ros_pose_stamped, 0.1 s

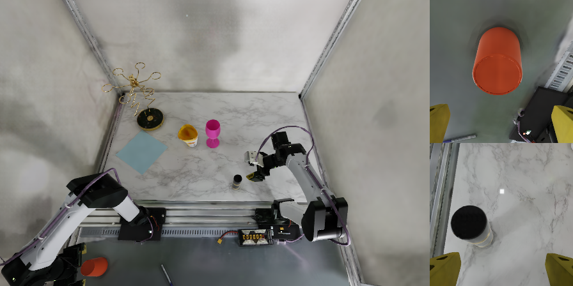R 178 -162 138, 3 70 -71, 100 -1 3, 67. L -191 444 131, 1 -1 -100, 96 27 1, 81. Camera -159 -6 948, 50 -1 -87, 0 -100 1
right_pose: {position: {x: 0.1775, y: -0.1620, z: 0.1384}, orientation: {x: -0.652, y: -0.656, z: -0.279, w: 0.258}}
right_gripper: {position: 0.0668}
left_pose: {position: {x: -0.1912, y: 0.4441, z: 0.1306}, orientation: {x: 0.602, y: 0.798, z: -0.001, w: 0.008}}
left_gripper: {position: 0.0807}

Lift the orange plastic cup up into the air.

right_pose: {position: {x: 0.1450, y: -0.1670, z: 0.1369}, orientation: {x: -0.624, y: -0.682, z: -0.253, w: 0.284}}
right_gripper: {position: 0.0659}
left_pose: {position: {x: -0.1912, y: 0.4440, z: 0.1306}, orientation: {x: 0.602, y: 0.798, z: -0.001, w: 0.008}}
left_gripper: {position: 0.0797}
